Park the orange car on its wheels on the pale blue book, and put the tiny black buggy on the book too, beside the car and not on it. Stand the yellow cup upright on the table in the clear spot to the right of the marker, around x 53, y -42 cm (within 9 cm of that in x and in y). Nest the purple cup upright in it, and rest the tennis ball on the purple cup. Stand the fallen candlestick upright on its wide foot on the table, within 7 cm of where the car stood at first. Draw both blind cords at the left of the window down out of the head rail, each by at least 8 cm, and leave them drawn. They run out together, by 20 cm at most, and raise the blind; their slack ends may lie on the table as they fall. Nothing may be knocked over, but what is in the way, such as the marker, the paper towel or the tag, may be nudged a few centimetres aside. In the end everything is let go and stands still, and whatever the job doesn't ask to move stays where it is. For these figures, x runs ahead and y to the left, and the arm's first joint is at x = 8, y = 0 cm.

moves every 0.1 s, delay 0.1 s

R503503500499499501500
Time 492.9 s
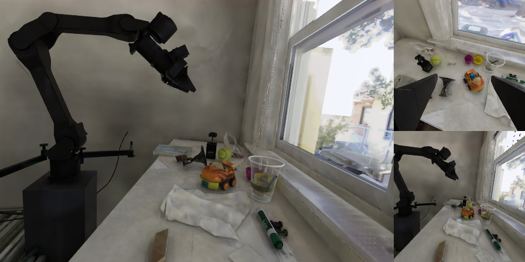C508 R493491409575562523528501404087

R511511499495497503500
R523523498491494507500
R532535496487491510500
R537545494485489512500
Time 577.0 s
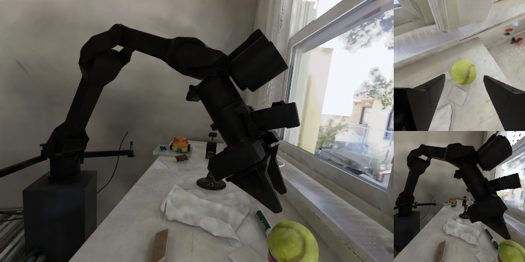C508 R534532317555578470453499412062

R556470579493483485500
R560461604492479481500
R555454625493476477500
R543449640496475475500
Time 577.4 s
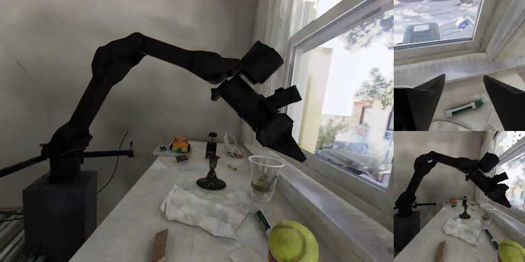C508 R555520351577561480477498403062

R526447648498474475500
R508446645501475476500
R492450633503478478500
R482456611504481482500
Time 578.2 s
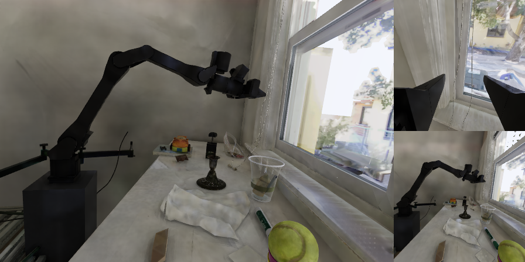C508 R558487439595514528529499404062

hold
hold
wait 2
R506500501500501500500
R511501502500503500500
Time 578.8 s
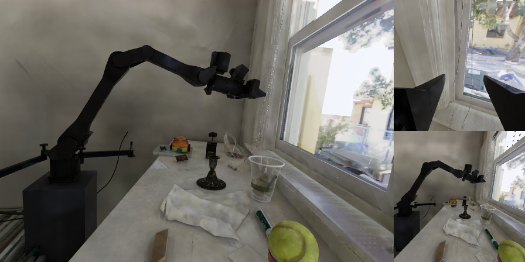C508 R558487439595513528528499404062

R513501503500504500500
R513502503500504500500
R513501503501503500500
R513502503501503500500
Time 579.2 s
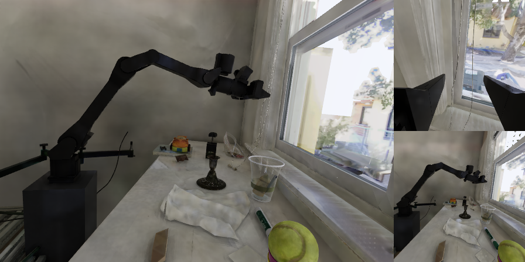C508 R563488440596513523524499403062

R512502503
R510500502
R507501501
R504500501
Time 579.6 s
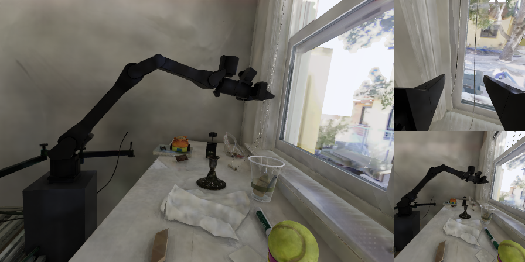C508 R568488440597513521521499402062

R502500501500501500460
R501500501500501500460
R500500501500500500460
R500501500500500500475
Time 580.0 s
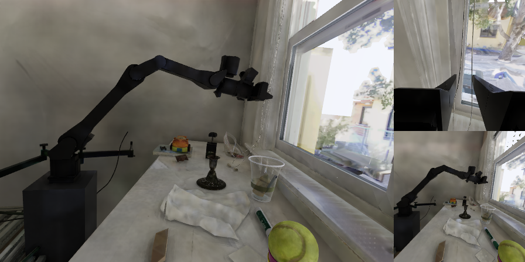C508 R568489441597513520520499402015

hold
hold
hold
hold
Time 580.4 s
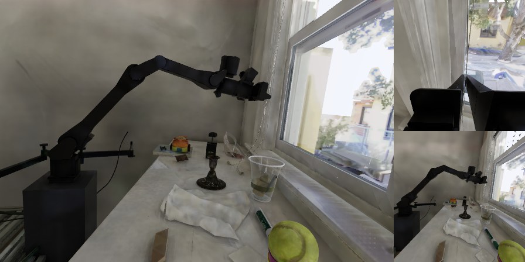C508 R568489441597513520520499402002

R499506500
R498512500
R499511500
R500512500
R499513500
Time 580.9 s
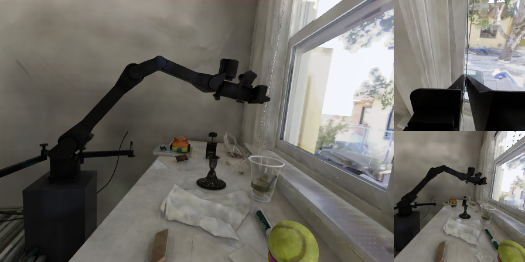C508 R568491441597512520520499402002

R499518499
R499518500
R499511500
R499510500
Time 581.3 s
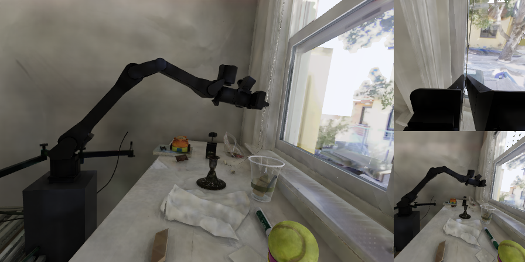C508 R567496441597512520521499402002

R499513499
R499518499
R499518499
R499511500
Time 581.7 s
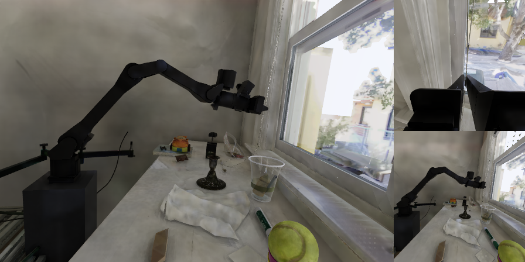C508 R567501440597512520521500402002

R499512500
R499515500
R499519499
R499517499
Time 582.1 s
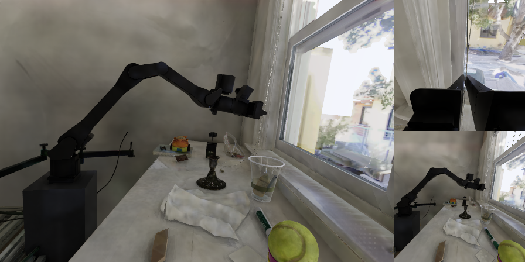C508 R566505440597512520521499402002

R500512499
R500511500
R499512500
R499513499
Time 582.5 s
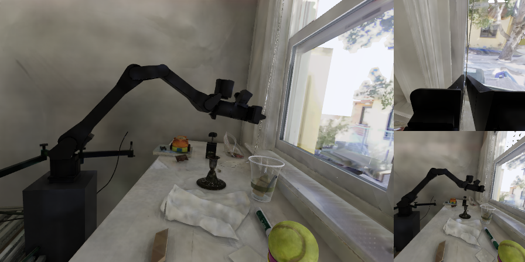C508 R566509440597512520521500402002

R499513500
R499511500
R499511500
R500510499
